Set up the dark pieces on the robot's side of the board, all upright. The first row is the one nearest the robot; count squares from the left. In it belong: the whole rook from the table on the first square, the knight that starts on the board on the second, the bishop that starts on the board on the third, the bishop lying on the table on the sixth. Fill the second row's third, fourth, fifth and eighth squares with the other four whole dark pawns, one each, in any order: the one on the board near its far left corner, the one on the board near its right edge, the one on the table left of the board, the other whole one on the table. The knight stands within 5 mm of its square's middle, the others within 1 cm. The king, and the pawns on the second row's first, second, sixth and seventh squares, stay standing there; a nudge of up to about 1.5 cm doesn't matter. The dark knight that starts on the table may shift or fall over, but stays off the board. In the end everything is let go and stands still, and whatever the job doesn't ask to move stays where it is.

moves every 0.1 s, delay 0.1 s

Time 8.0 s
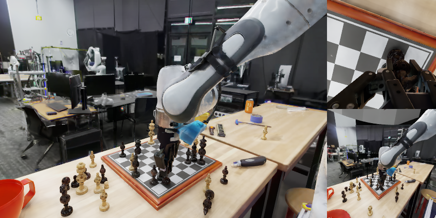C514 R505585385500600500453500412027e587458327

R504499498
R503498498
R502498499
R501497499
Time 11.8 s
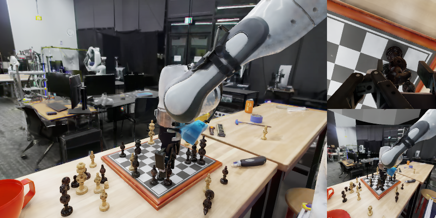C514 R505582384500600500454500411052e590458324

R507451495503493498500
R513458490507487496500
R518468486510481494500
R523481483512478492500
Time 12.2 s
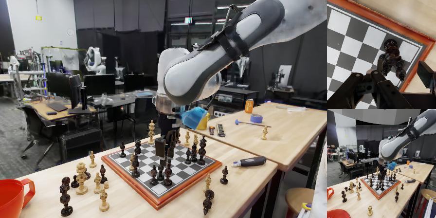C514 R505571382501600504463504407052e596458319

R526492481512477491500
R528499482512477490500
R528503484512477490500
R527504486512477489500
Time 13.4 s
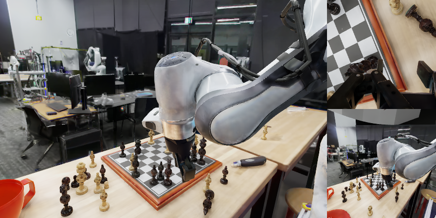C514 R517575368516592536537529412047e606460309

R521504493510479484500
R520504493510479484492
R519504494510479483500
R519505494510480482493
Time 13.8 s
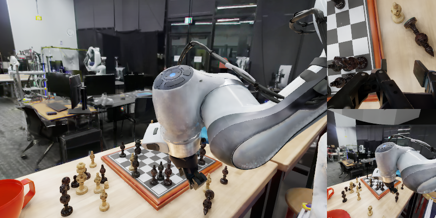C514 R520577365521587546556528422040e607460308

R519506493509480482500
R518507493509481481494
R517508493508482481500
R515508494508483482500
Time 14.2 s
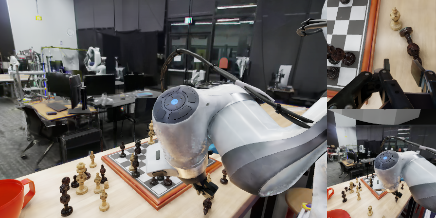C514 R524579361525579556575521437033e606460308

R514508495507485483500
R513508496507487484500
R512507497506488486500
R509504499505491490500
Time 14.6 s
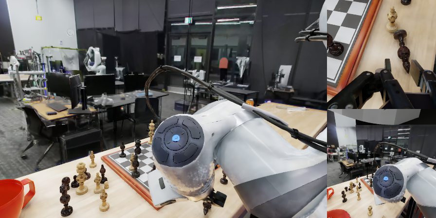C514 R528583357528572564587509451031e602459309

R508503501505493491500
R507502502505494492500e490498507
R506501502505495493500
R505502502505495494500
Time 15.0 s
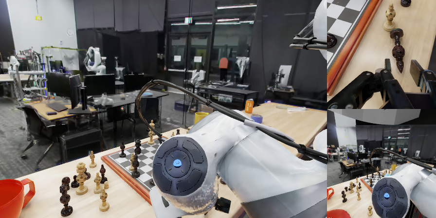C514 R530585355530569566590504456031e599459310

R504502502505495494500
R503502503505496496500
R503502503504498497500
R501499504504499499500
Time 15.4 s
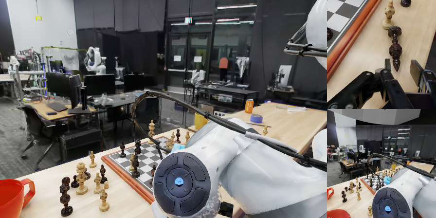C514 R531587354530567568592499460031e596459312

R500497505504499500500
R499495506505499500500
R499495506505499501500
R499495506505500501500
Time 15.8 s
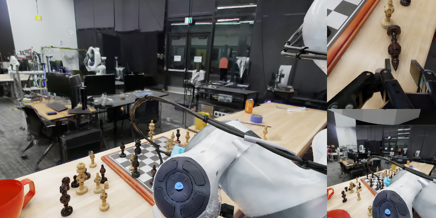C514 R531588355531566568592498461031e595458312

R500496504504500501500
R500497503
hold
hold
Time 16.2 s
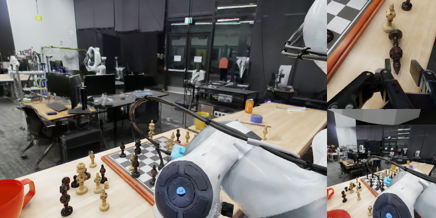C514 R531587356530564570592500461031e595458312

hold
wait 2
R502502503
R504503507
R506510511
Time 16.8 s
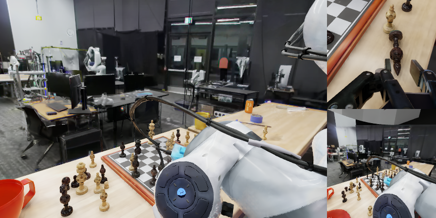C514 R531587356530564571592500461031e595458312

R508515513
R509520513
R508520511
R505521507497500501500
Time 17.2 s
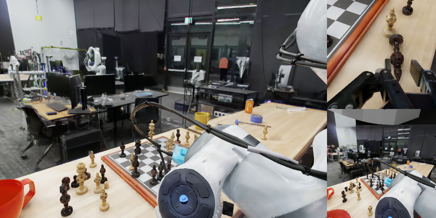C514 R533589359530562573592500461031e592458313

R503519504496500501500
R502519502496500502500
R502519502496500502500
R502517502497500502500
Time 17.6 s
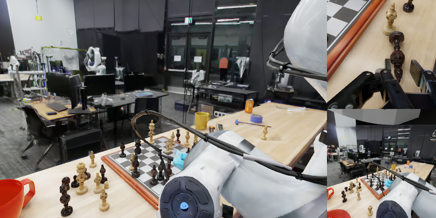C514 R533592360530562573592500462031e589458315

R502516502497500502500
R502515501497500501500
R502513501497500501500
R501511501496501501500
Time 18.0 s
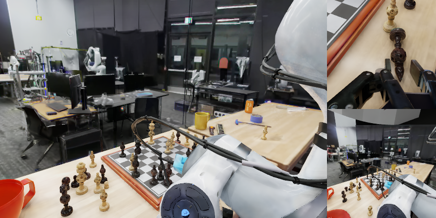C514 R533595360530562573592500462031e586458316

R500509501496501502500
R499508501496500502500
R499507501497500502500
R499507501497500502500
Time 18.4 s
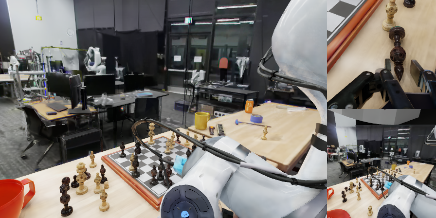C514 R533595360530562572592500462031e585458317

R501505501
R502504501
R503502501499500500468
R502501500500500500468
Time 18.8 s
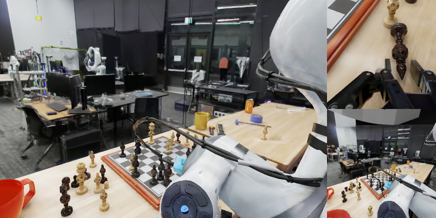C514 R533597360530564571592500461029e585458317

R501499500500499500470
R500499500500499500480
R500499500500499500486
R500499500500500500486
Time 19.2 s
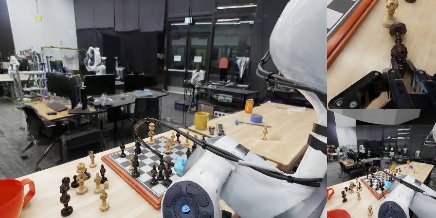C514 R533597360529564571592500461014e586458316

R500499500500500500486
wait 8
R500494500
R501490500
R501478500
R502467499
R502458501502503503490
R504452503504506506490
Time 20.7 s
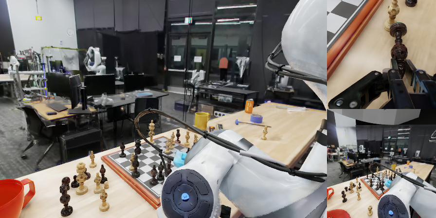C514 R532591360529565570592501461014e593459313

R505457507505511511490
R507465509506515514490
R508473511507518516490
R509479512507520517490
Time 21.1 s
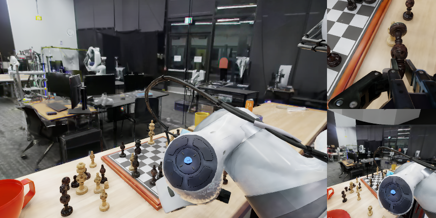C514 R532580363527566570586516452014e605460307

R508484513508522518490
R508486514507523518490
R507488515507523518490
R506490514507523519490
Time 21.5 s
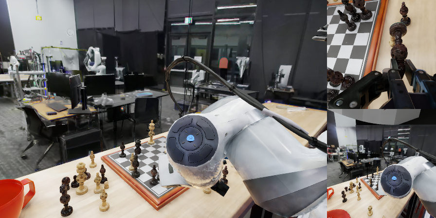C514 R533576368528566570571535439014e610462304

R504492514507523519490e502501498
R503493513507523520490e500500499
R501494513507522520490
R500495514507522520490
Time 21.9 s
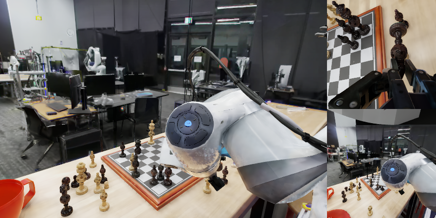C514 R534573372531566568549551429014e611463302

R498495515507522520490
R498495516507522520490
R498495516508522520490
R497494516508521519490
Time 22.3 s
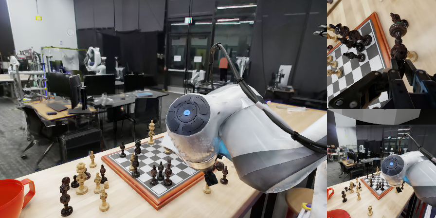C514 R535572376532567567522563426014e611463300

R496494516508521519490
R496494516508521519490
R495494516509522519490
R495494516509522518490
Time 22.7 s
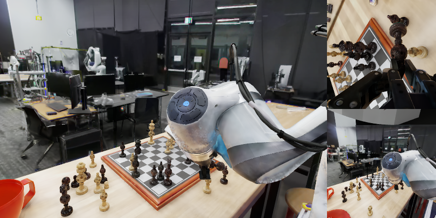C514 R535571380532569565497569428014e610464298

R495495516509522518490
R494495516509521518490
R494496516509521518490e485495506
R495496516509522518490e485495507
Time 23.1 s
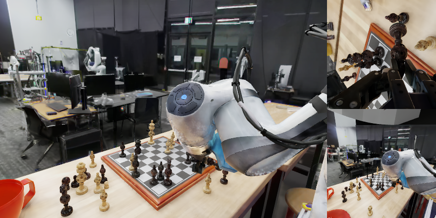C514 R536570384533569564467572439014e607464296

R495496516509522518490
R495497517508522518490
R494498518508522518490
R494498518508522517490
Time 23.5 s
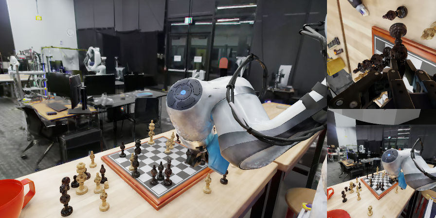C514 R536568389533570563442568455014e605464295

R494499518508522517490
R493500518508522517490
R493501518508522517490
R493502518508522517490
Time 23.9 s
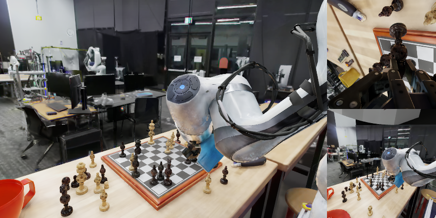C514 R536567393533571563425560472014e602464294

R493502518508522516490
R493503519508522516490
R492503519508522516490
R492504520507523517490
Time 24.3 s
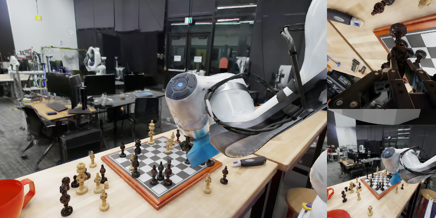C514 R537567398534571562411545498014e597464294

R492505520507523517490
R492506521507523517490
R492508521508522516490
R492509521507521516490
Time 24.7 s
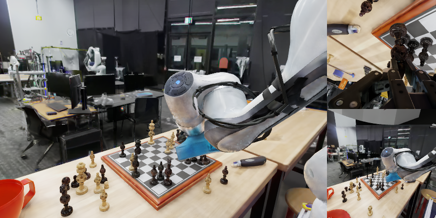C514 R537567403535572560406528521014e592463296

R492511519507520515490e479491531
R492512519506519514490e481491532
R491514516505517512490
R491515515504516511490
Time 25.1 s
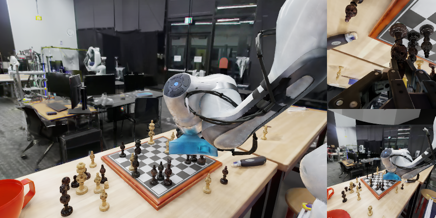C514 R537569408536572560409513539014e588462299

R491516513504514510490
R491515511503512509490
R491513508502509507490
R492512507501507505490
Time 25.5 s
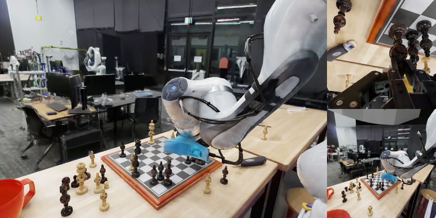C514 R537573410536572559413503550014e585461303

R492512506500505503490
R492512506500504503490
R492512505499503502490
R492512505
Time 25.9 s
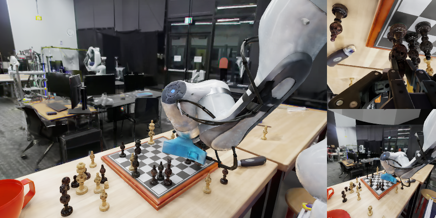C514 R537575410537572558415501553014e583460305

R492509505
R491507505
R492506505
R492505504
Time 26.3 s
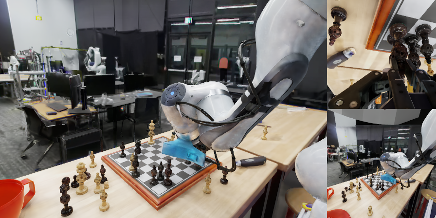C514 R537576410537573558415501553014e583460307

R492505504
R492504504
R493504504
R496503503
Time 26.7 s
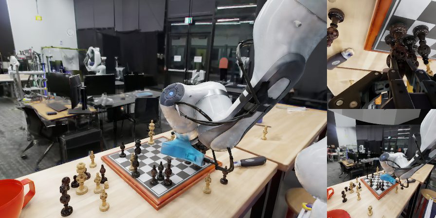C514 R535577411536573558415500553014e582460309

R499502501
hold
R502499499
R502497499
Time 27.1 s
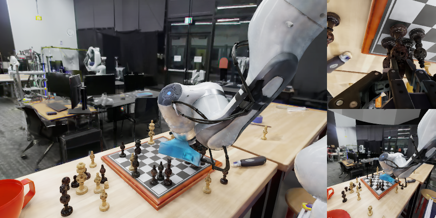C514 R534578412536574556416500554014e581459311

R503497499
R503497499
R502497499
R502497499
R501497499
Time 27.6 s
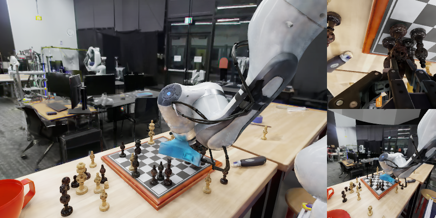C514 R534578412537574556416501554014e581459311

R501498499
hold
hold
hold
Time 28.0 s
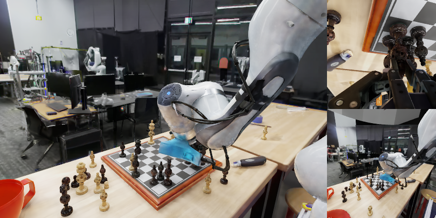C514 R534577412537573557416500554014e581459311

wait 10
R499502501
R499505501
R499505501
R499505501
R498505501500500501514
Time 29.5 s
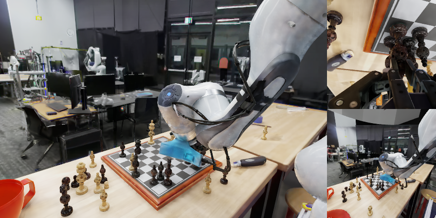C514 R535577411537573557416501554014e581460310

R498504502500500501513
R497504502500499500513
R497504501500499500506
R497503501
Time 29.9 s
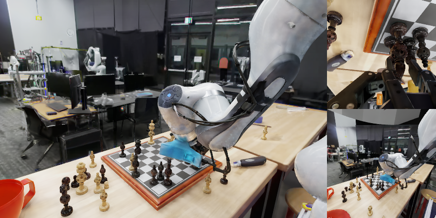C514 R535578411537573557416500554027e581459311

R498502502
R498500502
R498499503
R498499503
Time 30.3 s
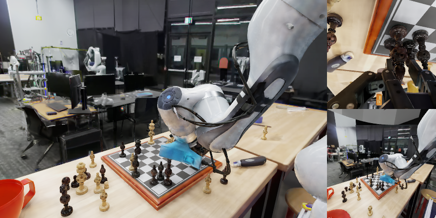C514 R535579411537573557416501554027e581459312

R498499502
R498499502
R499496501
R499492500
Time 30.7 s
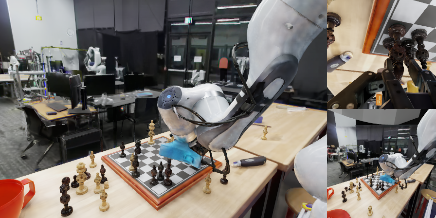C514 R535578412537573557416500554027e581459311

R500480499
R502470498498500500500
R510463493492499503500
R518460486486497505500
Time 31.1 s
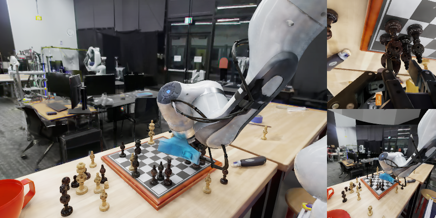C514 R534575413536574556416499554027e582460310

R526470479481495507500
R533483473478494509500
R536499468477494510500
R535509466476493511500
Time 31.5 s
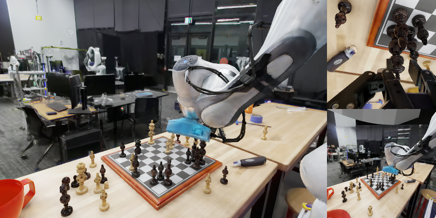C514 R540566411526587541414501552027e593461302

R531515465475493511500
R528517465475492512500
R524517467477492512505
R520516467478492512505
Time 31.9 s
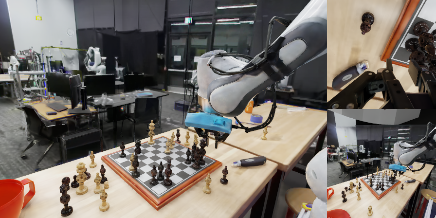C514 R550570406515596522412503547028e602462301

R517516468480493511506
R514515469481493510500
R508511472486494508500
R505511474488494507500
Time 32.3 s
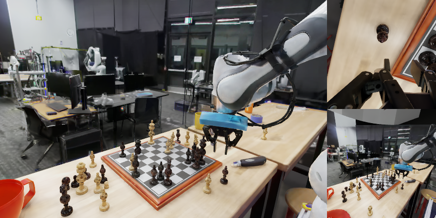C514 R556574403506599508410502544034e606462303

R503510475489495507500
R502510475489495506500
R500507477491496505500
R499507479492496505500
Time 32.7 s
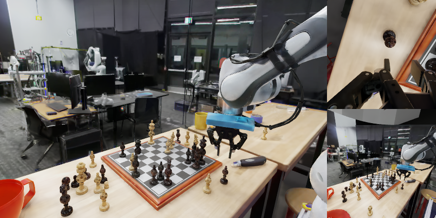C514 R558576401503600502409502542034e608462303

R498508479492496505500
R498510479491496505500
R497508480492496505500
R496508481493497504500
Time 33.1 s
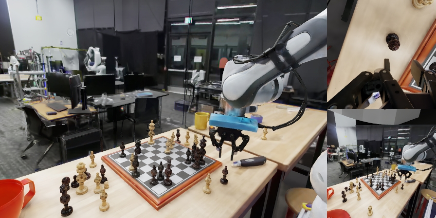C514 R559578400501600500409501541034e609462304

R495508482494497504500
R495507483495497503500
R494506484495497503500
R494505484495497503500
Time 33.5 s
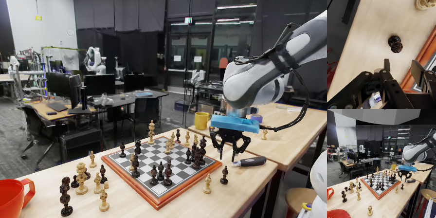C514 R560579399501600498409501541034e609462304

R493505485495497503500
R493504485495497503500
R493504485495497503500
R495503487496498503500
R497502491497498502500
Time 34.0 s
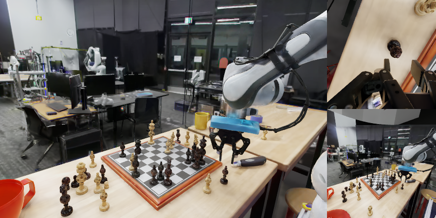C514 R559580397499600495408501539034e610462305

R499500494
R500499497
R501498499
R501498500
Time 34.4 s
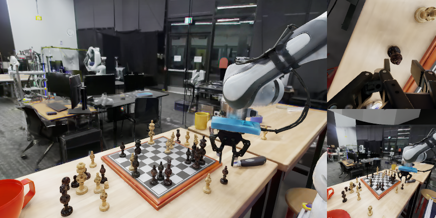C514 R558581395498600493408501538034e610462305

R501498500
hold
hold
hold
